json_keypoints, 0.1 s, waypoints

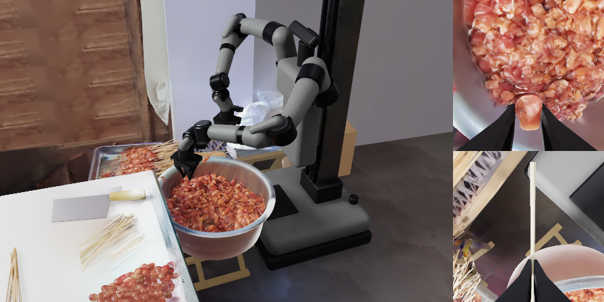R 228 -171 458, -1 0 -100, -66 75 1, 2. L 465 50 466, 1 -1 -100, -65 76 -1, 24. Camera 825 1505 1601, -28 -78 -56, -94 33 0
{"right": {"points": [228.5, -171.9, 578.2, 234.8, -179.5, 458.1, 220.4, -163.2, 458.3]}, "left": {"points": [463.9, 50.8, 586.2, 451.1, 66.4, 465.9, 479.6, 33.5, 466.5]}}

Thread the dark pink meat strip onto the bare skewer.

{"right": {"points": [227.4, -171.6, 578.2, 233.7, -178.3, 458.1, 220.5, -163.3, 458.2]}, "left": {"points": [457.1, 38.4, 584.8, 444.9, 54.0, 464.7, 471.5, 23.6, 464.9]}}
